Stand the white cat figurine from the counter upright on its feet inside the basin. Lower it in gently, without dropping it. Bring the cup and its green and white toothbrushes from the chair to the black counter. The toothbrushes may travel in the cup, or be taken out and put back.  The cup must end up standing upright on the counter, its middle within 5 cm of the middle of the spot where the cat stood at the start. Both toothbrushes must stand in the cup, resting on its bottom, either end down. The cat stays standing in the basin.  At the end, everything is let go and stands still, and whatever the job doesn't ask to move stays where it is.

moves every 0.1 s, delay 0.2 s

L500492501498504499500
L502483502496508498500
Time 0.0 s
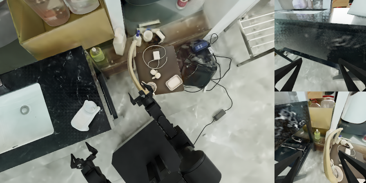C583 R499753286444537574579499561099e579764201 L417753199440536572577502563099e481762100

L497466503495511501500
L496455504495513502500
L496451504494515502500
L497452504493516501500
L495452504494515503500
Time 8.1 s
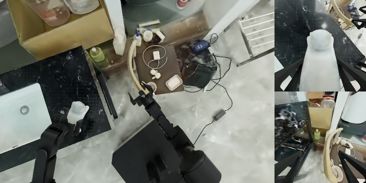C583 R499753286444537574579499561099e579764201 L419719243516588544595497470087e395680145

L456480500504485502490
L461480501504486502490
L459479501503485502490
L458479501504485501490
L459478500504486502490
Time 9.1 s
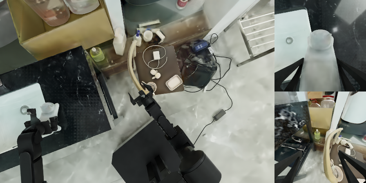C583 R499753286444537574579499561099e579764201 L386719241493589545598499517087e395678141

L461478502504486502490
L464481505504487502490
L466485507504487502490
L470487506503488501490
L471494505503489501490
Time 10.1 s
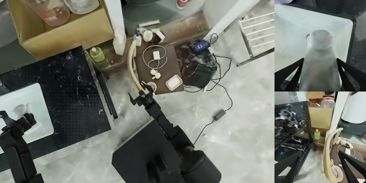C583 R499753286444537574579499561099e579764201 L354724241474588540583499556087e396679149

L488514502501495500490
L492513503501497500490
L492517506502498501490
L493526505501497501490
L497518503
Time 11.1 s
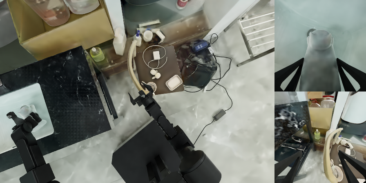C583 R499753286444537574579499561099e579764201 L346752240469588536577501564087e400690158

L497502506503500500490
L497498508503500500490
L499500507
L499499507
L499498506
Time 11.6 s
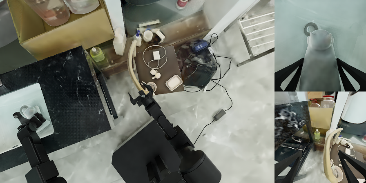C583 R499753286444537574579499561099e579764201 L347761240470588536577501564087e402695160

L499498506
L499500505
L501503504
L501504503
L502504503
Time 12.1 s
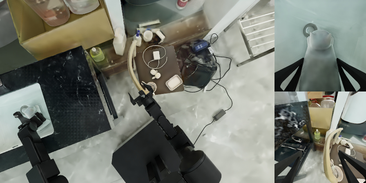C583 R499753286444537574579499561099e579764201 L346762241469587537577500564087e402695162

L503504502
L503503502
L503503502
L503503502
L503503502
L503503502
L503503502
R512504504497499498493 L503503502500499499514
R523508509495499496493 L503503502500499499514
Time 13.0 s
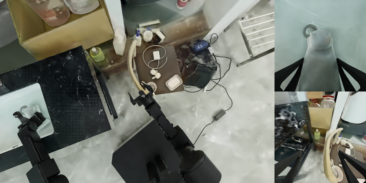C583 R499753286444537574579499561099e579764201 L345762241468587538577500564087e403696162

R536508517496500494486 L504503502500500499513
R540511517494499493490 L501498503
R530510511495500494495 L498494502
R530510512496501495486 L498494502
R532513511493499495486 L499496502
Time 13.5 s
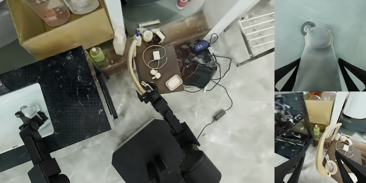C583 R509755290444547568577500564081e588761206 L347764241469588537577499564099e403697163

R541517516493499492493 L500497502
R531510514497501494500 L500497502
R526514510495500494489 L500497502
R527520508492498494489 L500497501
R535522514493500492494 L500497501
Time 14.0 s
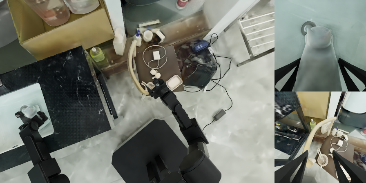C583 R522759295446556562575500566063e599756211 L347764241469588537576499564099e403696163

R534526514493501492492 L499490499
R527531509492499493492 L498483495
R524530507492500493500 L498481497
R520533507493501493495 L496475492
R513536504493499494495 L499471490
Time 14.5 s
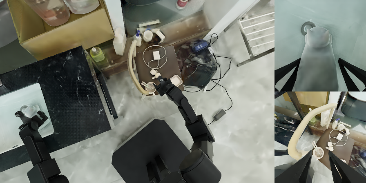C583 R533770299450569553573500569045e606752214 L347762241470588537576499565099e402696161

R512537503493499494500 L501468493
R508539502493499493500 L503465495
R503539501494499494500 L506463495
R500540502494499494500 L507460494
R501526501496499496500 L503472496
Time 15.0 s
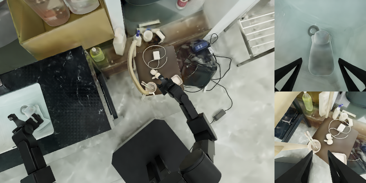C583 R539787300457579544572500569040e608750217 L348749237470589535576500565099e399691153

R500523500496499497495 L504473497
R500523500497499497495 L506474494e497497486
R500525500496500496500 L505468494e496496484
R500520500497500497500 L502472495
R498512501 L501484496
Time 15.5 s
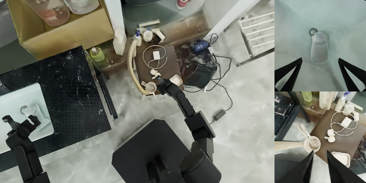C583 R539800300462584538571500570035e605750220 L351736235470588536576500565099e396687147

R498512500498499498500 L500485496
R498512499498499498500 L500486494
R497512500498499498500 L499485494
R498511499 L498486495
R497510500498500499500 L499487496
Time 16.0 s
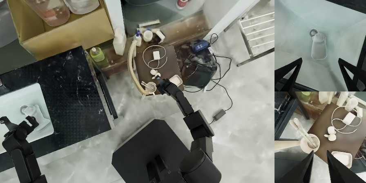C583 R540806301465586536571500571035e604750222 L353730234470588537577499564099e396685144

R497510499 L499488495
R496509499499499499500 L498488495
R496509498 L497489495
R496506498 L497491496
R496503499 L497493496
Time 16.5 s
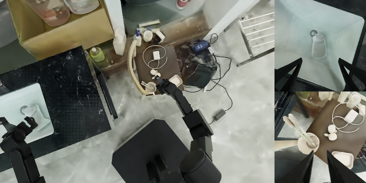C583 R540809301466588534570500571035e603750223 L354726234470588537577499564099e395684143

R496502499 L497495495
R496502499 L496495495
R496502499 L496496495
R497502499 L497497497
R498501499 L500498499
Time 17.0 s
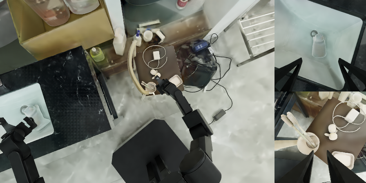C583 R540810301466588534570500571035e602751223 L354725233470588537577499564099e395683143

hold
hold
hold
hold
hold
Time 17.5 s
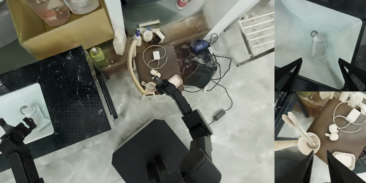C583 R539810300466588534570500571035e601751224 L354724233470588537577499564099e395683142

hold
R496508502499500500500
R491517504
R490522504
R494521501
R498518501
R499514502
R499508501
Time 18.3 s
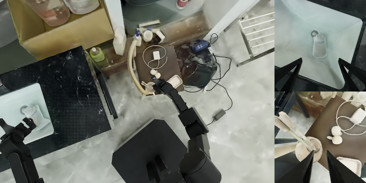C583 R535817303466588533570500572035e597752227 L354724233470588537576499564099e395683142

R500507501
R500507501
R499508502
R498508502
R499509502
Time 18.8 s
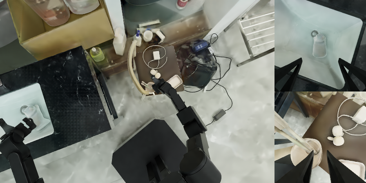C583 R534821304466588533570500571035e594752229 L354724233470588537576499564099e395683142

R500507501
R501505499
R501503499
R501502499
hold
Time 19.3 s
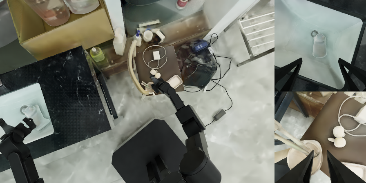C583 R533823304466588533570500571035e592752230 L354724233470588537576499564099e395683142

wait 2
R501500500500501500465
R501500500500501500465
R500500499500500500480
R500500500500500500493
R501500500500500500493
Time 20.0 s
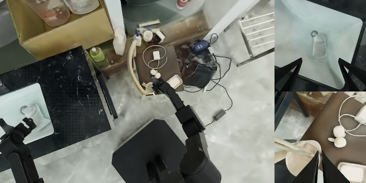C583 R533824304466588533570500571008e592752230 L354724233470588537576499564099e395683142

R501500500500500499493
R504491502
R506482504
R510468509
R515458513
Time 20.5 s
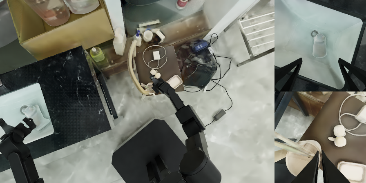C583 R533823304467589531570500572008e593752230 L354724233470588537576499564099e395683142

R520446518503501501493
R517439517503500501493
R510434515504498502493
R508432512504497502493
R506432509505497501493
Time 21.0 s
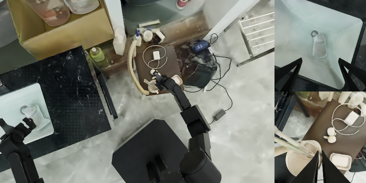C583 R538804306467590529570503572008e600749230 L354724233470588537576499564099e395683142

R504432507505497501493
R502432505504496501493
R502430507504496501493
R499429508505497501493e518472524
R496427508506497502493e519466528
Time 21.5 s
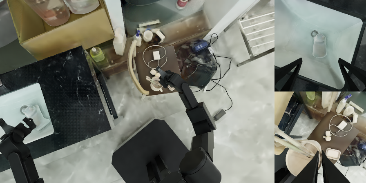C583 R540776306465590526565503576008e606744233 L354724233470588537576499564099e395683142

R491436500505494498493
R480444494504495500493
R466450487503494502493e495479527
R462454484503495502493e501465533
R462457481504494498493
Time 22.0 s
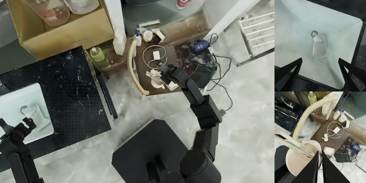C583 R536748306464589526563502578008e609732244 L354724233470588537576499564099e395683142

R459458480504494499493
R453461476503494501493e484456540
R456463476502494499493e480451539
R460462478503494498493
R458463478503495500493
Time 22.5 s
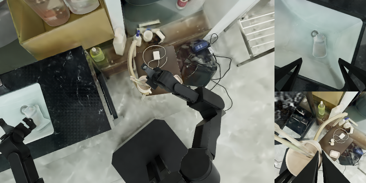C583 R514730297461589525559503581008e602715262 L354724233470588537576499564099e395683142

R457466475501495500493e464452530
R454466474501494500493e458450527
R461470479503495500493
R467478481501496500493
R470483483500497499493e468472510
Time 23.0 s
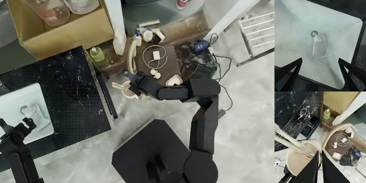C583 R493713287461588525555501584008e586693277 L354724233470588537576499564099e395683142

R482488490e482473506
R480487493502498501493
R477493490
R468490485500498500493
R465490483500497500493e463477502
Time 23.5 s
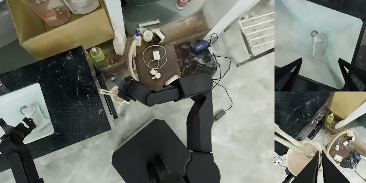C583 R481706280460588524551500586008e572682281 L354724233470588537576499564099e395683142

R467494486500498500493e467474501
R469497488501498499493
R480499492
R479501491
R475501490500499500493e475482496
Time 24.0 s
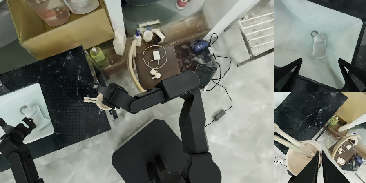C583 R464704271459588521547500588008e555675282 L354724233470588537576499564099e395683142

R466500486e467478494
R479497490
R478500493501499500493
R474503491
R469504488500499500493e470486490
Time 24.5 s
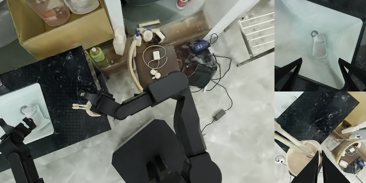C583 R452705265458589520544501590008e541670279 L354724233470588537576499564099e395683142

R471506485e473486490
R480504495502500500493
R483506498
R490505499
R493508499499500499493e493496497
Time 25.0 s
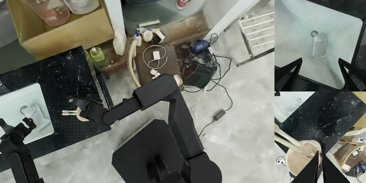C583 R440707259457588519542500591008e530668276 L354724233470588537576499564099e395683142

R494510500e495496497
R495510500
R494503499
R496502500
R498505501
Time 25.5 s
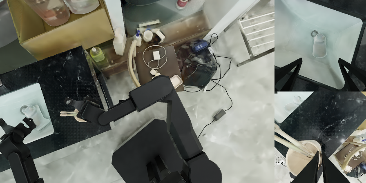C583 R436712258458589519542500591008e526668274 L354724233470588537576499564099e395683142

R498507500
R497508500
R498509499
R499507501
R500504501
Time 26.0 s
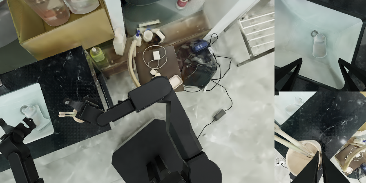C583 R434713257457588519542501591008e525668273 L354724233470588537576499564099e395683142

R500502501
R500503501
R500502501
R500502501
R500502501
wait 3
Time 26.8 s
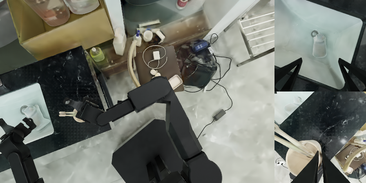C583 R434714258458589519542501591008e524669273 L354724233470588537576499564099e395683142

hold
R500501500500499500527
R500501500500500500527
R501501500500500500521
hold
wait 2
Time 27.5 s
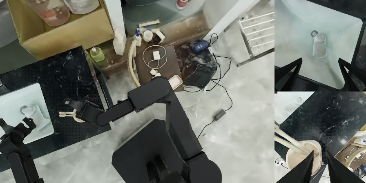C583 R434714258458589519542501591033e525669273 L354724233470588537576499564099e395683142

hold
R502492500
R504483500
R508472501
R512464503
R518462509
R522464512
R523469512e528473506
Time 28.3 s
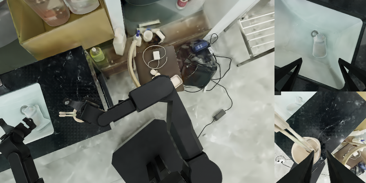C583 R438707258459589519541500591033e527664274 L354724233470588537576499564099e395683142

R521472512e527474504
R513481509
R507494503
R502499498
R502499497
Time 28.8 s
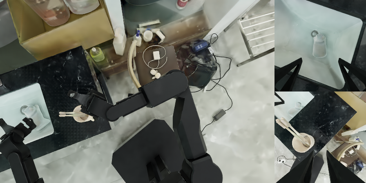C583 R446696264457588520542501591033e538656276 L354724233470588537576499564099e395683142

R502499497
R501499497
R501500499
hold
hold
hold
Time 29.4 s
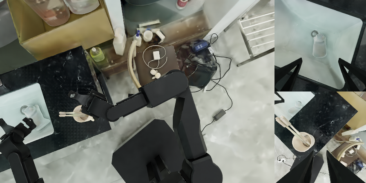C583 R446696263457589519542501591033e538656276 L354724233470588537576499564099e395683142

hold
hold
hold
hold
hold
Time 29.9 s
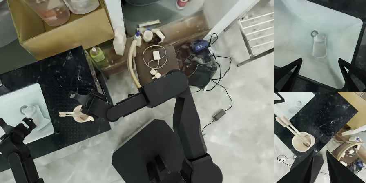C583 R446696263458589519542501591033e538656276 L354724233470588537576499564099e395683142

hold
hold
hold
hold
hold
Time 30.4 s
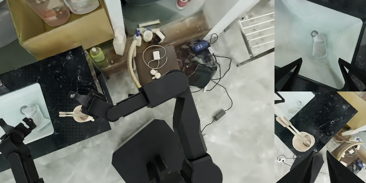C583 R446696263457589519542501591033e538655276 L354724233470588537576499564099e395683142

done
